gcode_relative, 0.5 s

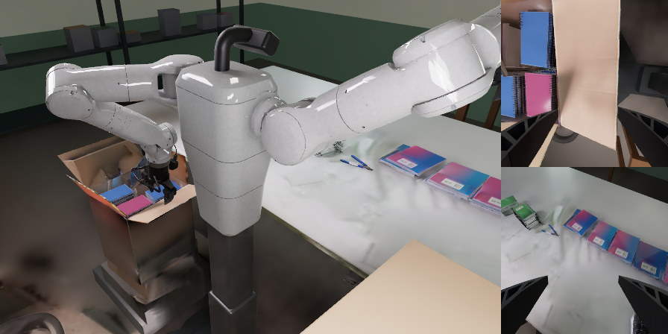R 459 -369 449, 50 31 -81, 52 -85 0, 89. L -28 397 -14, 1 22 -97, 12 -97 -22, 88. Camera -534 -645 779, 58 63 -52, 74 -68 0

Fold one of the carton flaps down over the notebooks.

T1 G91 G1 X0.0 Y0.0 Z0.0 A0.0 B0.0 C0.0 S89.8
T2 G91 G1 X-9.9 Y-9.4 Z-4.9 A0.2 B1.8 C0.8 S89.8
